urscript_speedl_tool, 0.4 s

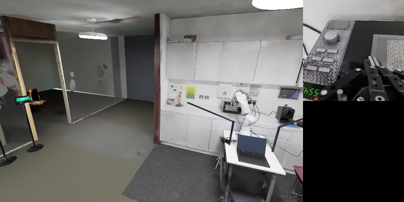R 1674 1006 2742, 44 81 40, -84 21 51, 0. Camera 1160, 0 30 95, 100 0 0

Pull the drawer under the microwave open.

speedl(in_tool([0.090, 0.040, -0.058, 0.00, -0.03, 0.01]), a=5)
rq_move(254)
